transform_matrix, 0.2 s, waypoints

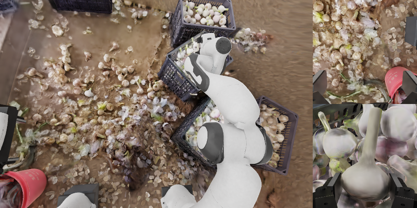R 825 -427 264, 43 -9 -90, 11 -98 15, 50. L 325 266 630, -3 2 -100, -100 1 3, 85. Camera 307 -27 1067, 24 -14 -96, -4 -99 14
right matrix: 0.897 0.111 0.427 0.825 0.164 -0.982 -0.091 -0.427 0.410 0.152 -0.900 0.264; gripper: 0.050
left matrix: -0.006 -0.999 -0.031 0.325 -1.000 0.005 0.016 0.266 -0.016 0.032 -0.999 0.630; gripper: 0.085

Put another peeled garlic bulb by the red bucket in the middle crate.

right matrix: 0.897 0.111 0.428 0.824 0.165 -0.982 -0.091 -0.427 0.410 0.152 -0.899 0.264; gripper: 0.071
left matrix: -0.006 -0.999 -0.031 0.325 -1.000 0.005 0.017 0.266 -0.016 0.032 -0.999 0.630
